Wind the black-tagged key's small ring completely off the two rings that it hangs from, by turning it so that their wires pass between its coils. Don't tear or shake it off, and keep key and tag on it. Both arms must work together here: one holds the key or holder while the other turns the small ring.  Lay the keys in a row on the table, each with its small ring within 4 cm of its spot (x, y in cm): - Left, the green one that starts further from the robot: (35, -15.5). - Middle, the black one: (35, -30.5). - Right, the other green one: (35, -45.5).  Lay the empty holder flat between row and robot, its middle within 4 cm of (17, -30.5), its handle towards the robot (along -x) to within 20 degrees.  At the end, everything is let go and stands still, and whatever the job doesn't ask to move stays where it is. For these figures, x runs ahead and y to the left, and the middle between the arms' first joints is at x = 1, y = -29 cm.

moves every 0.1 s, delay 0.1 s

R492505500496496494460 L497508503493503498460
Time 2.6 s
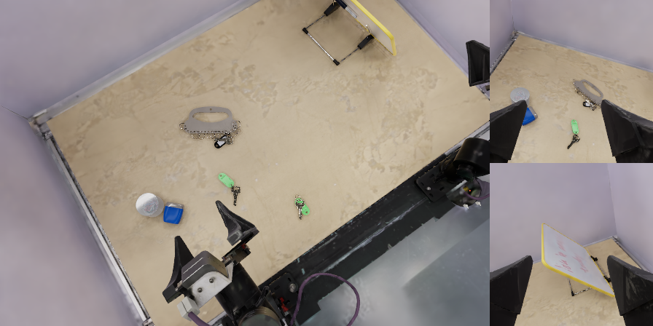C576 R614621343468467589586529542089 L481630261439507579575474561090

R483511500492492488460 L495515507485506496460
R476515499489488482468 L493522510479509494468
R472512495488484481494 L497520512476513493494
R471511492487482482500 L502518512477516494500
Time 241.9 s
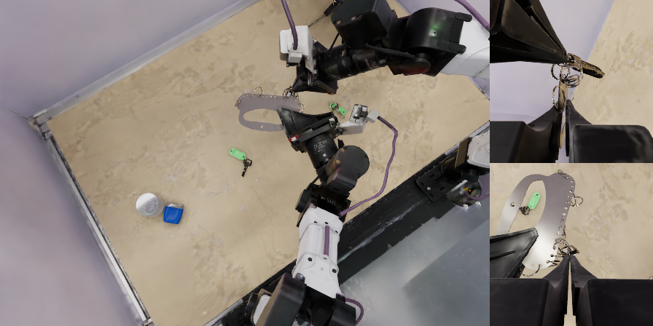C576 R527646330427568507500490600002 L523651321467510594536593502005

R499493500 L492506497496497503496
R499494500 L492506498496497503496
R499494500 L493506498496497503496
R499494500 L493506498496497503496
R499494500 L493506498496497503496
R499494500 L493507498496497503496
R499494500 L493506498496497503496
R499494500 L493507498496497503496
R499494500 L493506498496497503496
R499494500500500504498 L491508497499501504496
R500494500500500506498 L490509496501504505496
R500495500500500508498 L488510495503508507496
R499496502501500509498 L487510496504510508496
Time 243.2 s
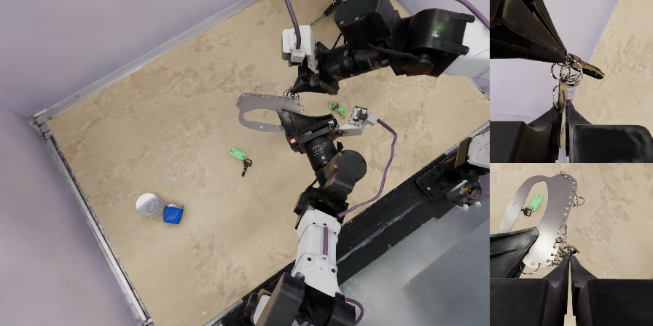C576 R527646329425566506500491600002 L523651320470507595537593505005

R497494504501500508498 L487508497502507507496
R497492506502501506498 L489505498500503506496
R497492507502502504498 L490504499498500505496
R498493508502502503498 L491507499497499505496
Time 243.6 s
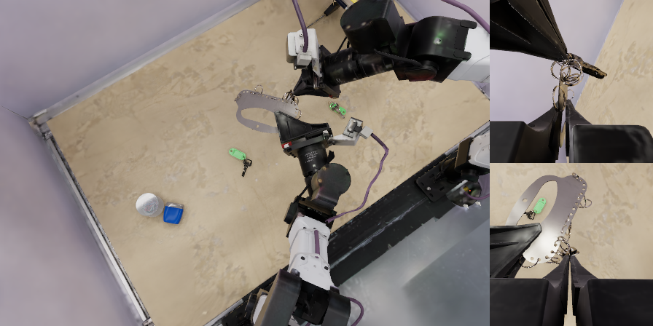C576 R527646328423563504499492600002 L521652319477501597535594507005

R498495507502502503498 L492509499496499505496
R499495507502502502498 L492509499496499504496
R499496508502502502498 L492509499496499504496
R499496508502502502498 L492510499496499504496
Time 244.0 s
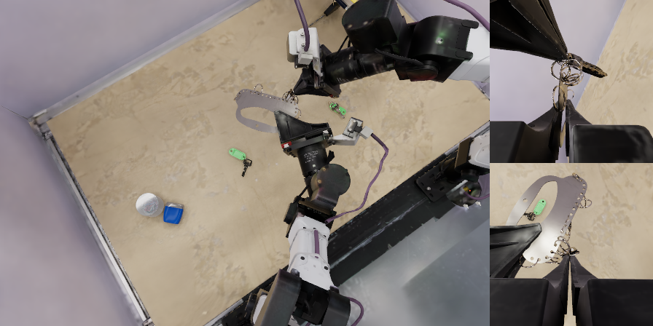C576 R527645328422562505499492600002 L521651319477500597534594508005

R499496507502502502498 L492510499495499504496
R499496507502502502498 L492510499495499504496
R499496507502502502498 L492510499495499504496
R499497508502502502498 L492510499495499504496
R499497508502502502498 L492510499495499504496
R499497507502502502498 L492510499495499504496
R499496508499504508498 L491508500495501505496
R500494508496506515498 L491506500494503506496
R500493508493508520498 L491504500493504506496
R498490508491509523498 L490501499493504507496
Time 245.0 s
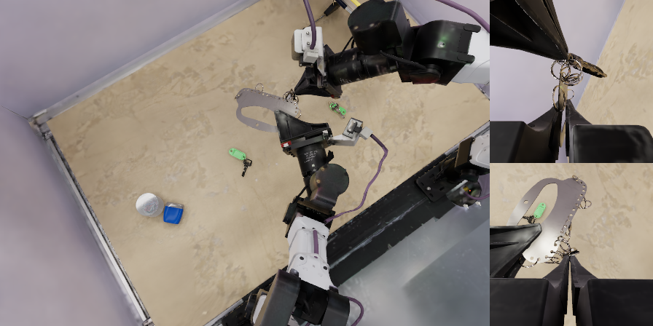C576 R528646328418558505503494600002 L522651320480501598534594506005

R495490507493506518498 L487502498494501506496
R493492507495504512498 L487505498494499506496
R493494508498503506498 L488508498494498505496
R494496508500502504498 L488509498494498505496
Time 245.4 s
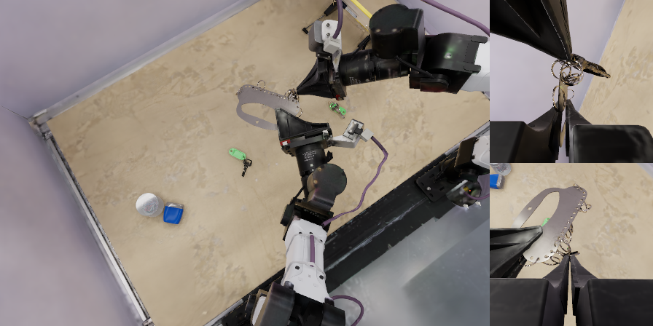C576 R529644328412546506508502600002 L522649320483501599533594505005

R494497508501502504498 L489509498494498505496
R494497508501502504498 L489509498495498505496
R495497508501502504498 L489509498494498505496
R495497508501502503498 L490509498494498505496
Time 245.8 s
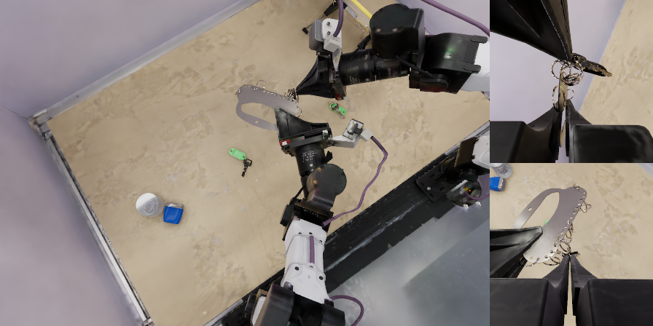C576 R529644328411546506508503600002 L521649320483501599533594505005

R495497508501502503498 L490509498494498504496
R495497508501501503498 L490509499495498504496
R495497508502501503498 L490509499495498504496
R495497508502501503498 L490509499495498504496
R495497508502501503498 L490509499495498504496
R495497508502501504498 L490507500495501506496
R495497508502501506498 L491504501496504507496
R496497508502502507498 L492502502497507508496
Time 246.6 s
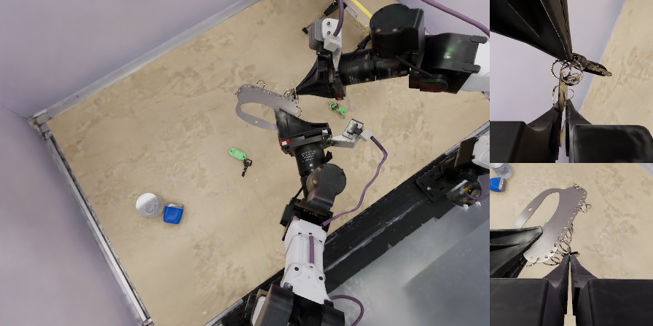C576 R528644328411545506509504600002 L521649320483501599533594505005

R496497507502501507498 L494501502498509508496
R497497506502501507498 L496500503499510508496
R497496506502501507498 L497498503500510508496
R497496506501501506498 L498499502500508507496
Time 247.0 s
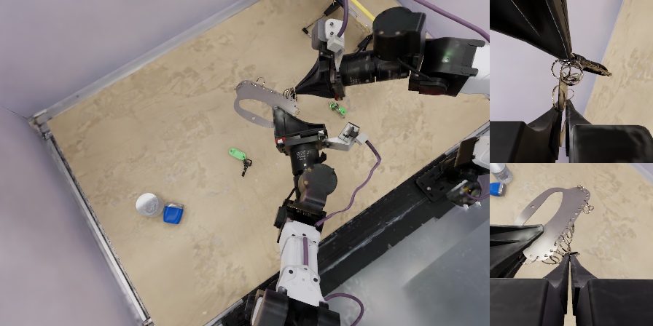C576 R528644329409541507509503600002 L520649321491501600529596502005

R496496505501501505498 L498499501500505506496
R496496505501500504498 L498499500500503505496
R496497505501500504498 L498500500500503504496
R496497505501500504498 L498500500500503503496
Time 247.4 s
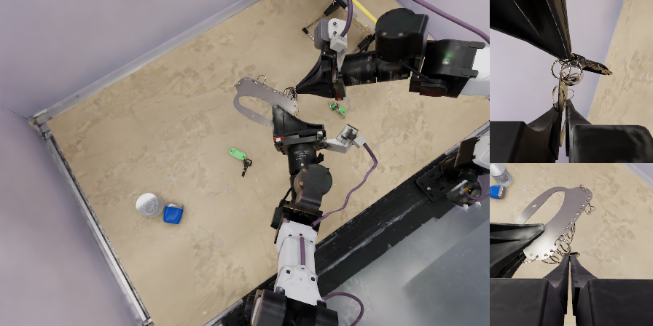C576 R528644329408540507509503599002 L520649321494500600526596501005

R496498504501501504498 L498500500500503503496
R496497505501501503498 L498501500499503503496
R496498505501501503498 L498501500499503503496
R496498504 L498501500499502503496
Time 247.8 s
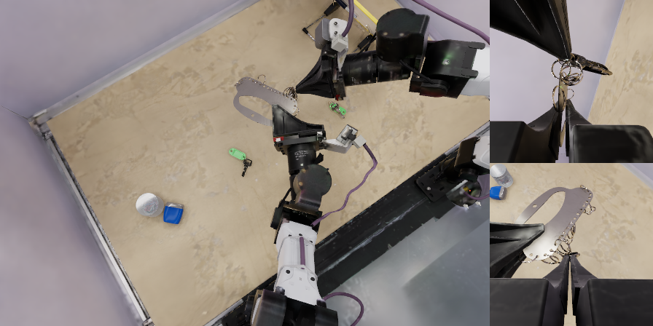C576 R528644329408539507509503600002 L520649321494500600526597502005

R496498505501501503498 L498501500499502503496
R496497504501501503498 L498501500499502503496
R496498504501501503498 L498501500499502503496
R496498504 L498501500499502503496
R496498504501501505498 L497500500501509506496
R497498504502500508498 L496499501502515509496
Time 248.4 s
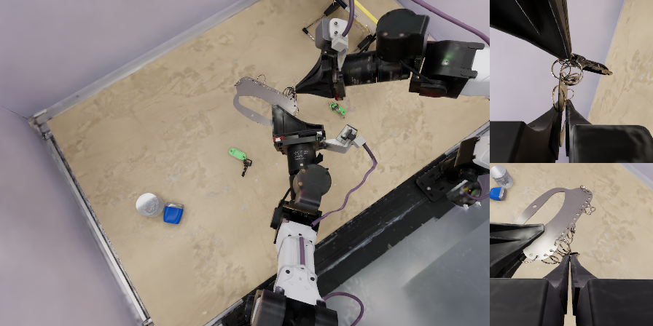C576 R528644329408538507509504599002 L520649321495500600526597502005

R498498504502500510498 L496498501504521511496
R499495504502500512498 L497495501505524512496
R499493504502501510498 L499493500504519509496
R499493505502501507498 L501493499503513507496
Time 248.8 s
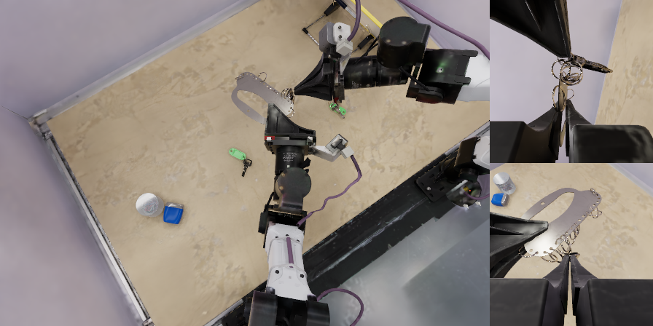C576 R528645329406532507509504600002 L518650322508499600521598500005

R499494505502501504498 L502495498502507505496
R499496505 L502497498502505504496
R500498505 L502499498501505504496
R500498505 L502499498501505504496
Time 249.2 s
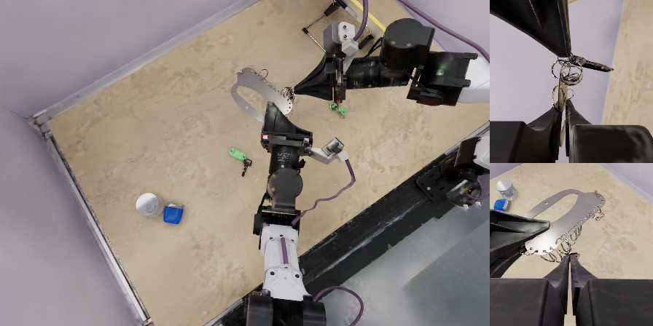C576 R528644329404528507508504600002 L518648322515497599518598501005

R500499506 L502500498501505504496
R499499505 L502500498500504503496
R499499505 L501500498500504503496
R499499506 L501500498500504503496
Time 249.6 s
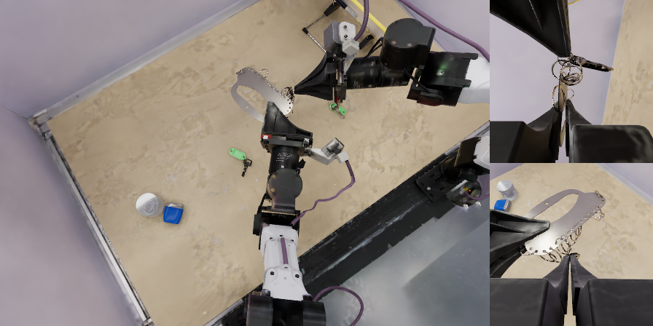C576 R528644329404527507508504600002 L518648322515496599518598501005

R499499506 L501500498500504503496
R499499506 L501500498500504503496
R499499506 L502500498500504503496
R499499506 L501500498500504503496
R500497506499502506498 L499500500499502502496
R500495506497503511498 L497500501497499500496
R501493506495503516498 L496500503496496499496
R501490506495503518498 L495500505495493498496
R499487505496502515498 L494499504497493498496
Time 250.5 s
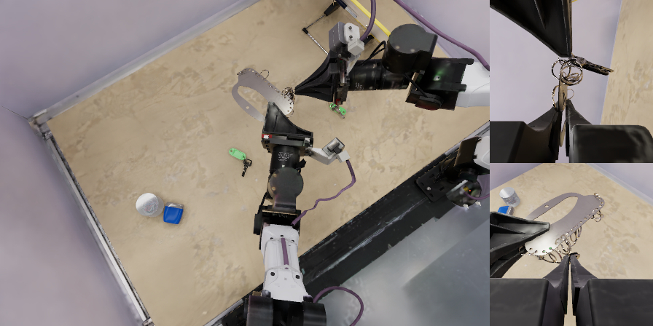C576 R528645329403522508509507599002 L518649322515498599518598499005

R497487504498501511498 L492499502498495498496
R496488502499500507498 L491500501498496499496
R497490501500499506498 L492502500498497500496
R497491501501499505498 L492503500497497500496
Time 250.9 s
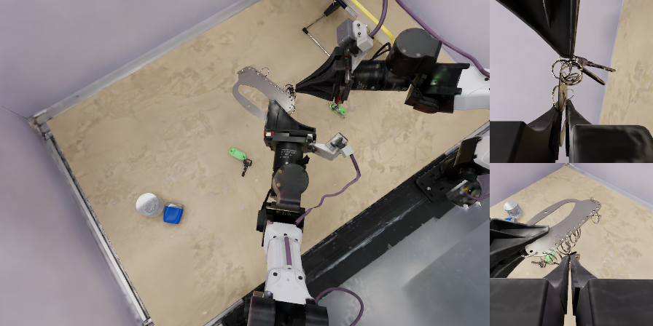C576 R529644330401514509511512599002 L519647323512498599520598499005

R497492501501499504498 L492504500497497500496
R497492501501499504498 L492504500497497500496
R497493501501500504498 L493504500497497500496
R497493501501500504498 L493505500497497500496
R497493501501500504498 L493505500497498500496
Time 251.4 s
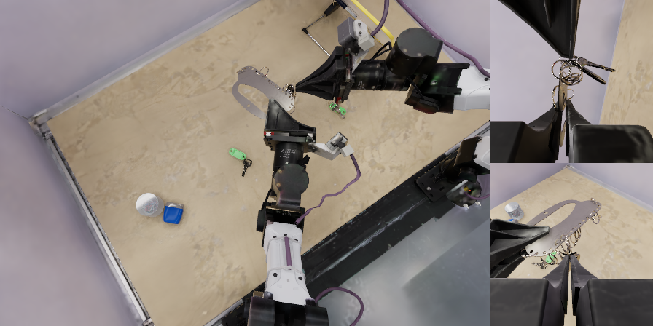C576 R529643330401513509511512599002 L519647323512498599520598500005

R497493501501500503498 L493505500497498500496
R497493501501500503498 L493505500497498500496
R497493501501500503498 L493505500497498501496
R497494501501500503498 L493505500497498501496
R497494501501500503498 L493505500497498501496
R497494501501500503498 L493505500497498501496
R497494501501500503498 L493505500497498501496
R497493501501500504498 L492506500495500493496
R497492501501500505498 L491507499492503485496
R497491501502500506498 L491508499490505479496
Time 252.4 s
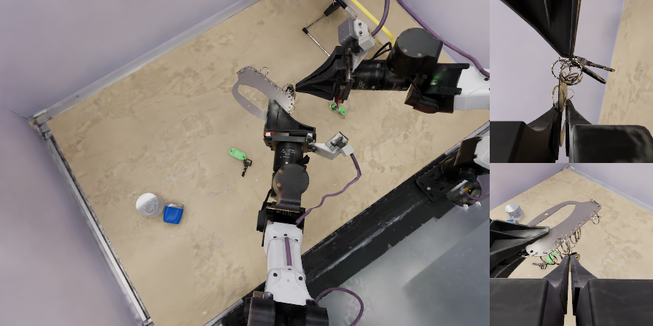C576 R529643330401513509511512599002 L519647323512498599521598500005

R498491501502500507498 L491508500489508475496
R498493502502500505498 L491511500489506481496
R499495503501501504498 L492512500491504488496
R499496503501501503498 L493511499493502494496
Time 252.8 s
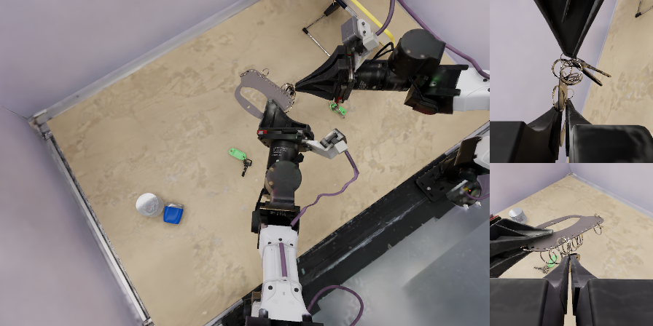C576 R528641330401508508509512599002 L518647323517501599541591492005

R499499503 L495506499496502497496
R499500502 L494505499496501499496
R499500502 L494505499497501500496
R499500502 L494505499497501500496
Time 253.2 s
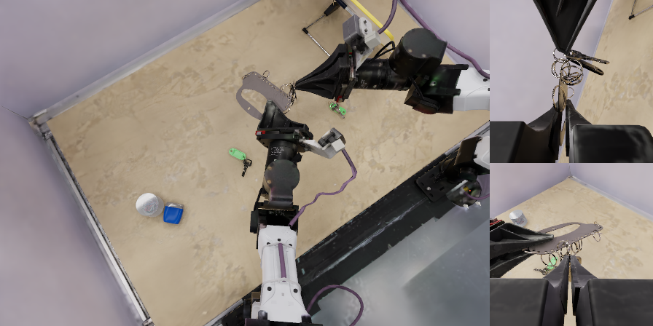C576 R528641330401507508509512599002 L518648323518503598545589490005

R499500502 L494504500497501500496
R499500502 L494505500497501500496
R499500502 L494505499497501500496
R499500502 L494505499497501500496
R499500502 L494505500497501500496
R499500502 L494505499497501501496
R497500503502500501498 L494503498491501495496
R495499505503499502498 L494502497486502489496
R494498506504498503498 L495500497482502483496
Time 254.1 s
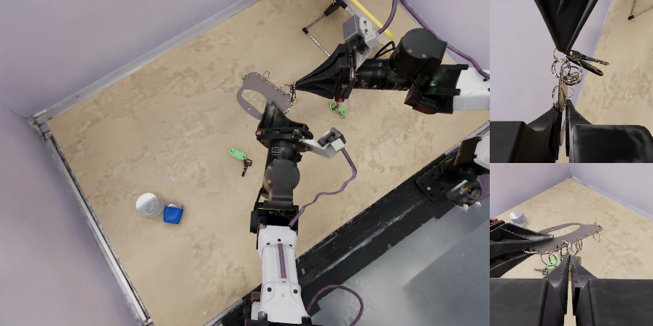C576 R528640330401507508509512599002 L518648323518504598547587488005

R492498507504497503498 L496503497479503480496
R491502509504497502498 L497509498477503478496
R489506509504497501498 L498514498476503477496
R488507508504496500498 L498517498475503476496
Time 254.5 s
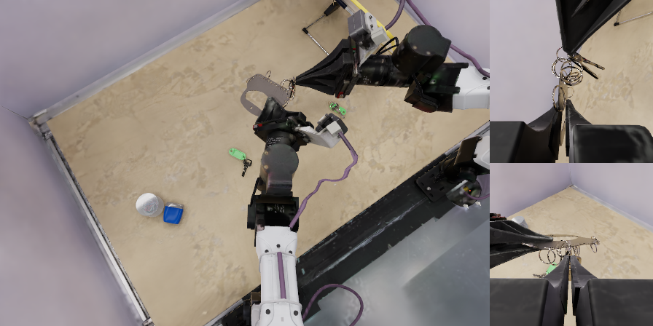C576 R528638331400501507507511599002 L518645324520514597561575476005

R487505508504496500498 L499517499476504476496
R487502509505496502498 L500513500477503475496
R487500509506496503498 L501511500478503475496
R487498507507495505498 L502508499479502474496
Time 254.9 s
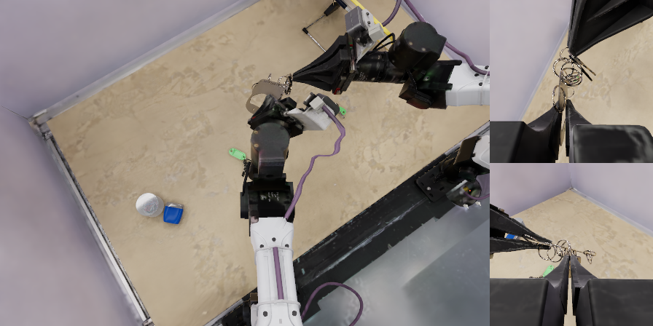C576 R527638333400499506506509599002 L517645326524525594576556466005

R487496506507495505498 L502507498480502473496
R487495506507495506498 L503506498481503473496
R487494505507495506498 L503505498481503472496
R488496503506495505498 L504506496485504479496
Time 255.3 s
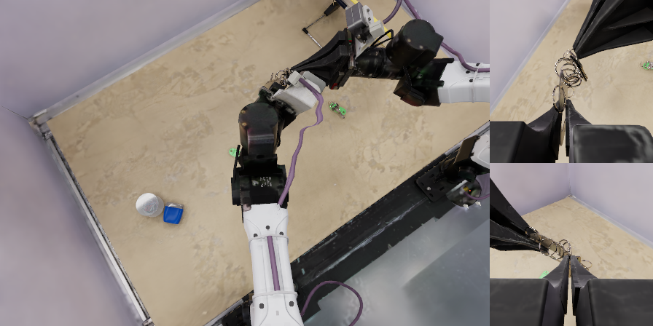C576 R526637336400495504504507600002 L516644328527531591586535462005

R489497501505495503498 L505507493488505485496
R490498498504495502498 L505508491492505491496
R490499498503496501498 L504507492493506494496
R490498498503497501498 L503507492494506496496
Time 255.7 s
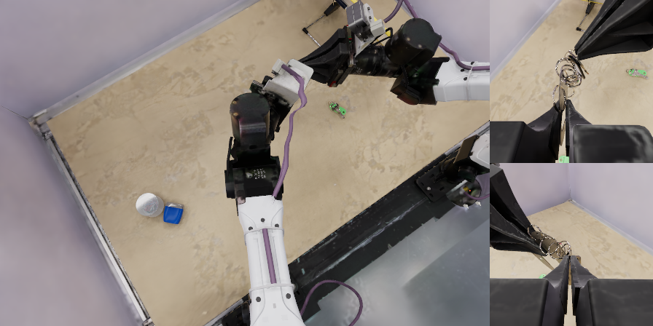C576 R525636337400491503503504600002 L516644328531533589591519462005

R490499498503497501498 L503507492494506497496
R491499499503497501498 L504507493495506497496
R494500499503498501498 L507508493495506497496
R497499499 L509508494496506498496
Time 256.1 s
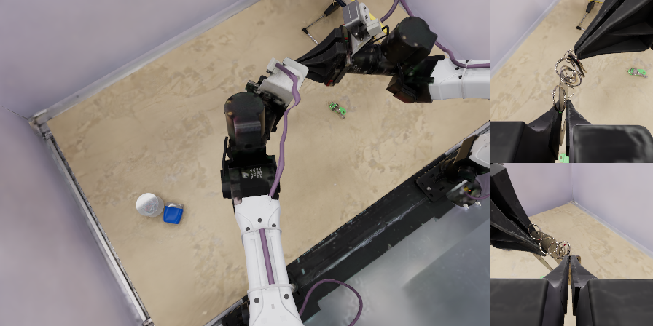C576 R523636337400490500500503600002 L514644328531534589591517462005

L510507494496506498496
R499498499 L510506495497506498496
R499498500 L509505495497505498496
R499498500 L508505496497505499496
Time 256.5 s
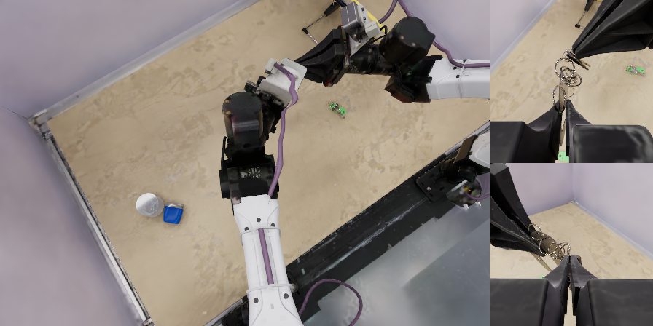C576 R523636337400490499499502600002 L514645328532535588591516461005

R500498500 L508505496497504499496
R500498500 L508505496498504499496
R500498500 L508505496498504499496
L508505496498504499496
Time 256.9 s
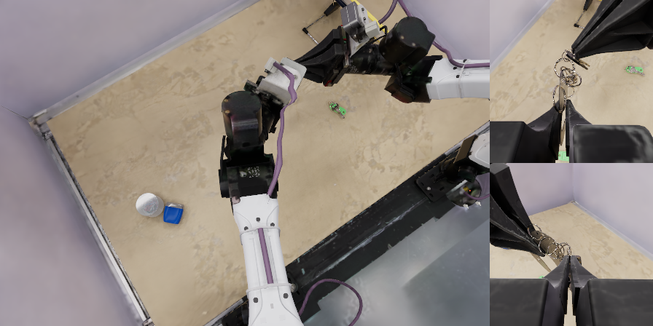C576 R523636337400490499499501600002 L514645328533535588591515460005

L507505496498504499496
L507505497498503499496
L507505497499503499496
L507505497499503500496
L505504498
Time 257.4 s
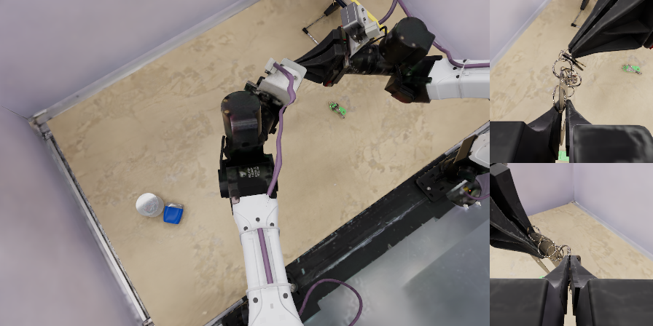C576 R523636336400490499499501600002 L515645327534536587590514459005

L505504498
L504504498
L504504498
L504504498
L504504498
L504504498
L504504498
L504504498
L504504498
R499496502500501502498 L505501499496499494496
R498494504500500505498 L506498500493498489496
R498491505499500507498 L506495501491496484496
R497489506499499509498 L507494502489495480496
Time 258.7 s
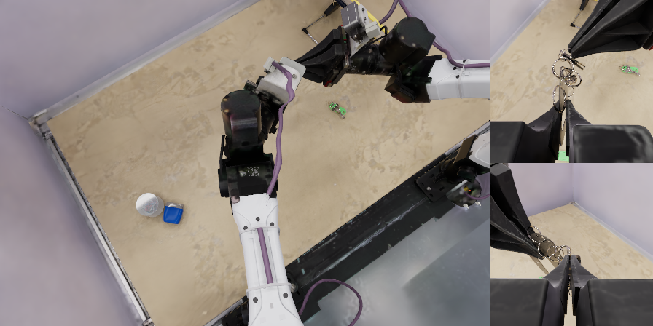C576 R522636337401489499499501600002 L515644327534536587591510460005

R497490505499498509498 L508494502489495478496
R497490505499498509498 L509494502489495477496
R498488504499498510498 L511493501491495477496
R498486503499498511498 L513491501494495478496
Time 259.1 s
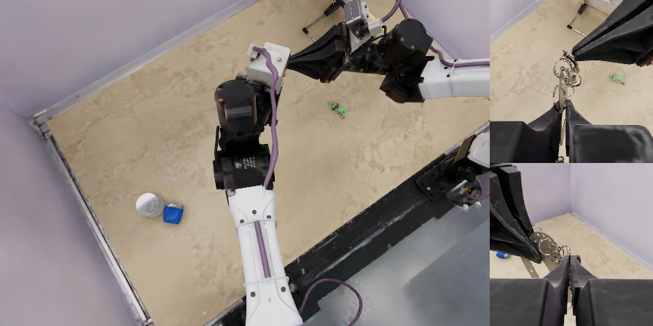C576 R522634338402483500500501600002 L515642329534537586594495466005

R499484503499497512498 L514490501496496479496
R499483504500498513498 L515488502498496479496
R500484503500498511498 L514490501499498484496
R501487502500498508498 L513493500499500489496
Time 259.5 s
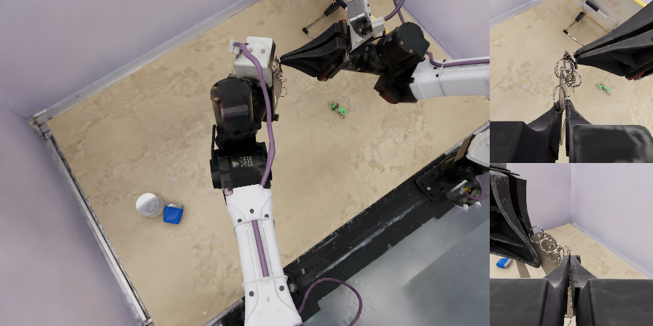C576 R521632339403475500499502600002 L515640329533535588594477474005

R500490501499498505498 L513497499500502493496
R500492500499498503498 L513499498500503495496
R500493500 L512500498500504496496
R500494500 L512501497499504497496
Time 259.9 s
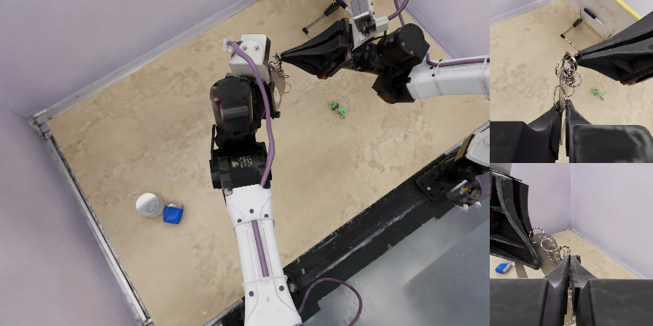C576 R521630340405470499499501600002 L515639330533533589593471477005

R499495499 L512501497499504497496
R499496499 L511502497499504498496
R499497498 L511503496499504498496
R500498498 L511504496498504498496
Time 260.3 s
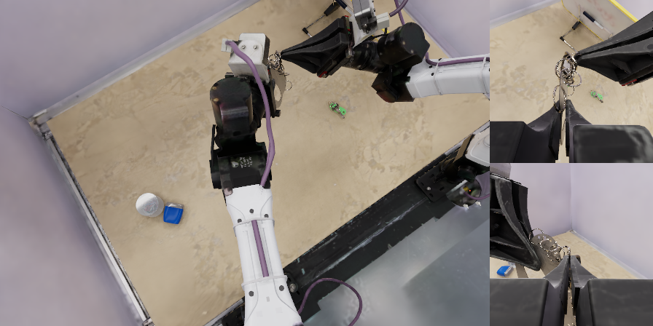C576 R521630340405469500499503600002 L515638331533531589592470477005

R500499497 L511504495498504498496
R500500497 L511505495497504498496
R500500497 L511505495497504498496
R500500497 L511505495497504498496
R500500497 L511505495497504498496
R500500497 L511505495498504499496
R500500497 L511505495498504499496
R500500497 L511505495498504499496
R500500498 L511505495498504499496
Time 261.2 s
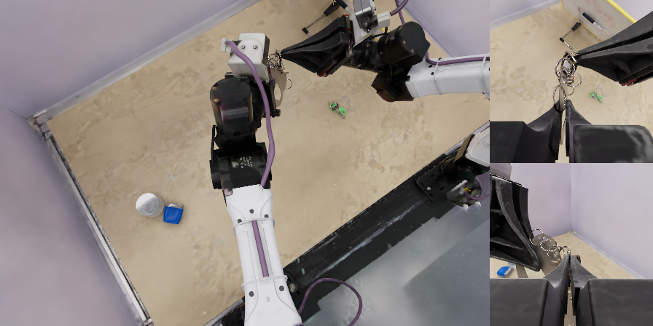C576 R521629340405468499498502600002 L515637331533530590592469477005

L510505496498504499496
L510505496498504499496
L510504496498504499496
L510504496498504499496
L510507495495506497496
L510510494493508495496
L510510495493508495496
L510513495491510493496
L510515494490511492496
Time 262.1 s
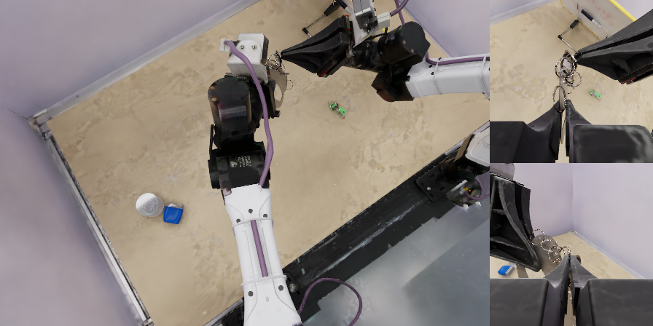C576 R521629340405468498497502600002 L515638330534532588592468476005

L510515494491510492496
L510514494492508494496
L510513494493506495496
L510513495493505496496
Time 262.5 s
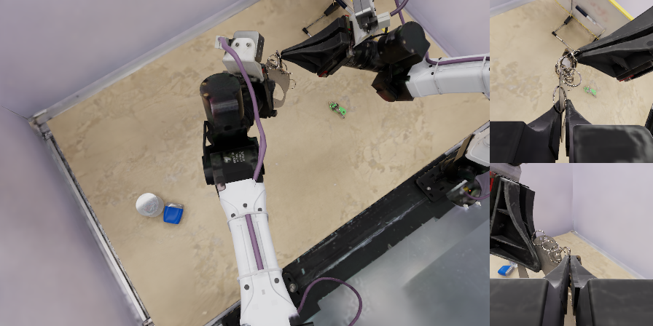C576 R521629340405468498497502600002 L515638330539532586589464473005

L510513495493505496496
L510512495493505496496
L510512495494505496496
L509512495494505496496
L509512495494505497496
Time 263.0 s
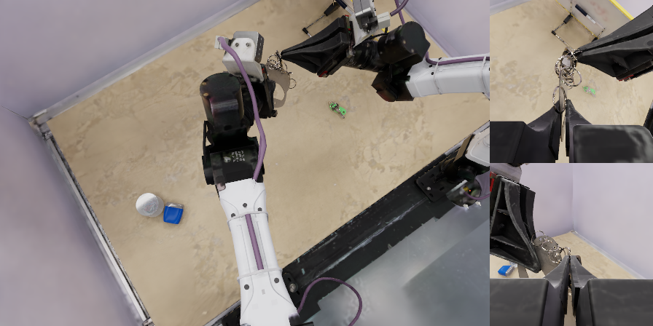C576 R521629340405468498497502600002 L515639330539533586589463473005

L509512495494505497496
L509512495494505497496
L509512495494505497496
L509512495494505497496
L509512495494505497496
L509512495494505497496
L507510497495504498496
L505509498496503499496
L504508498496503499496
L501507499497502500496
L499505500498501501496
L498504501
R500500500500501500514 L499504501
R500500500500501500506 L499505501
L498503502
R497525492497495491500 L492481513511498504496
R491548491494492484500 L487458522521497506496
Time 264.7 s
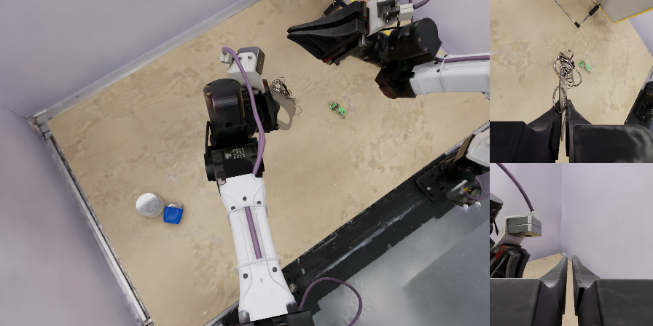C576 R523616343411454503506496600005 L519652323545548575586453479005

R489553492493492482500 L487453525524497507496
R489552492493492483500 L487454525523497507496
R489548493493493484500 L489455524522497507496
R491537494494494487500 L490459521520497506496
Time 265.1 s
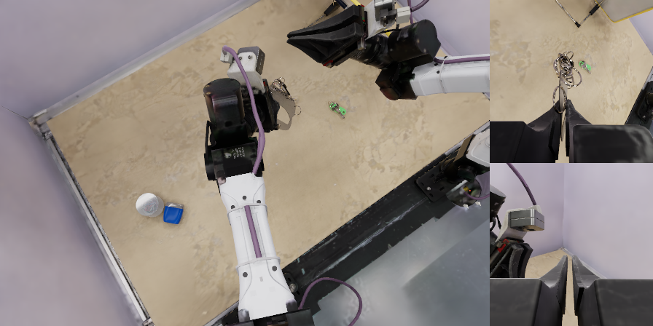C576 R523619342410457502504496600005 L519651324545548576586453479005

R495523496496496491500 L491467518517497505496
R498510497498497496500 L494478514513498503496
R499502499 L495487512509499502496
L496492509506499501496
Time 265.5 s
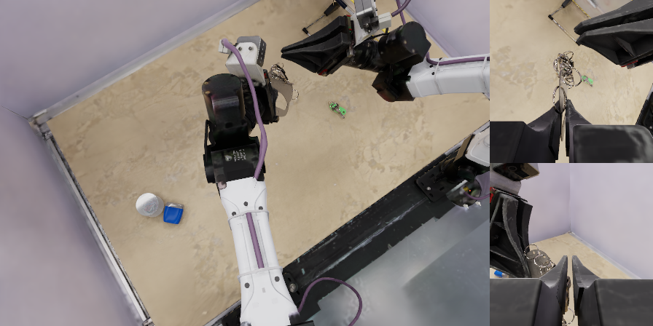C576 R521629341405468499499501600005 L517642328541539582588461474005

R500498500 L497496506504499501496
R500497501 L498499504
R500497501 L499502502
R500498501 L499504500
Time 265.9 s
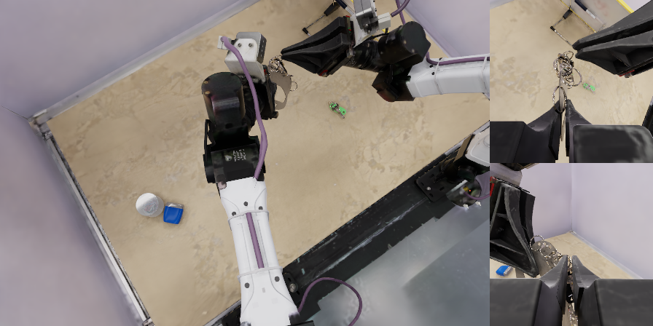C576 R521629340405468499498501600005 L516640330540535585589463473005

R500497501 L500505499
R500497501 L500506499
R501496501 L501505499
R501496501 L501505499
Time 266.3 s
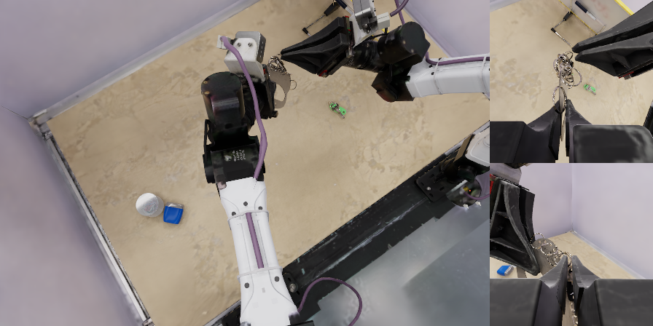C576 R521629340405468499498502600005 L516639330540534585589464473005

R501496501 L501505499
R500496500 L501505499
R500497500 L501505499
R500497501 L501505499
R500498501 L501505499
R500498501 L501505499
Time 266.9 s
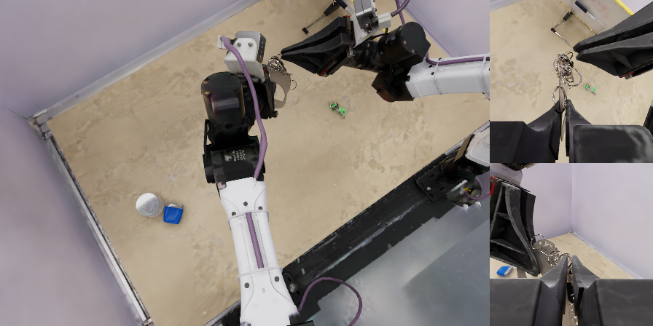C576 R521629340405468498498501600005 L516639330540534585589464473005

L501505499
R501500500500501496500 L498505498498501505496
R501502499500502491500 L495505497498502510496
R502504497500502487500 L492504496498502515496
R503501496501503485500 L489499496500503518496
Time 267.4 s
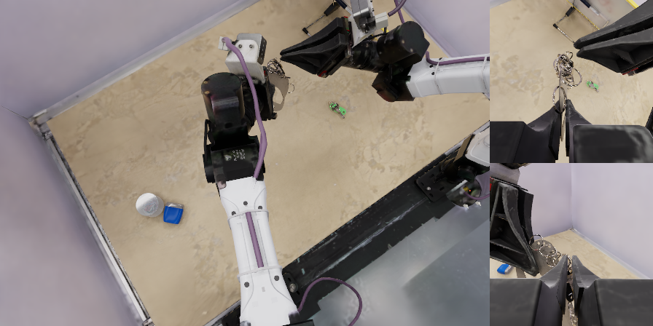C576 R521630340405470499498502600005 L515641329539537584590465473005

R504498494502502484500 L491495497501503522496
R502501493502502482500 L494495496502503525496
R501504492502501480500 L496496496502503527496
R502507491502501479500 L498497495502504528496
